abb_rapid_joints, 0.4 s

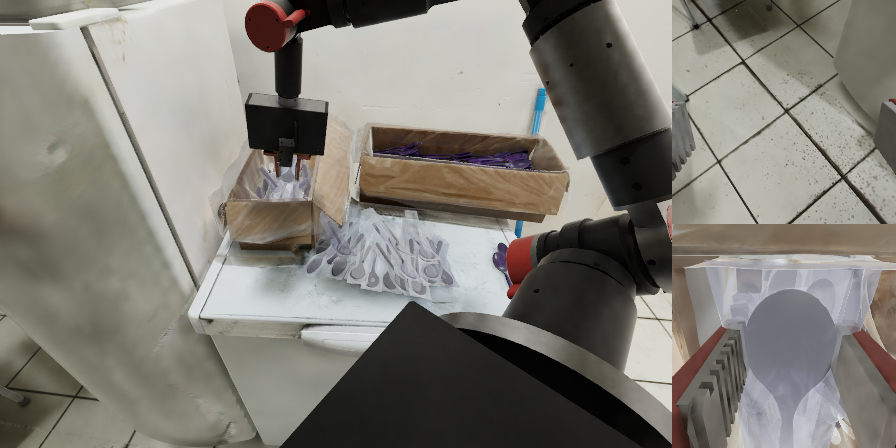R joints 43 74 -52 -69 -42 -70 77, 549 -396 198, 17 0 -98, 73 67 13, 31. L joints -78 -88 106 -106 16 49 -19, 541 387 -181, 74 0 -68, -3 -100 -3, 70. Torso joints 581. Base. Head -48 40. Camera 82 -43 547, 52 -56 -64, -74 -68 -1
T_ROB_R: MoveAbsJ [43.2,74.3,-51.9,-69.5,-42.5,-69.8,77.2], vmax, fine, tool0;
T_ROB_R: g_MoveTo 30.7;
T_ROB_L: MoveAbsJ [-78.2,-87.5,105.6,-106.2,16.3,49.0,-18.8], vmax, fine, tool0;
T_ROB_L: g_MoveTo 70.0;
Set_torso [581.5];
Set_base [0.0,0.0,0.0];
Set_head [-48.0,40.0];

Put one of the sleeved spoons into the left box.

T_ROB_R: MoveAbsJ [29.1,76.5,-49.1,-50.6,-44.7,-74.8,69.5], vmax, fine, tool0;
T_ROB_R: g_MoveTo 27.0;
Set_head [-47.9,40.0];
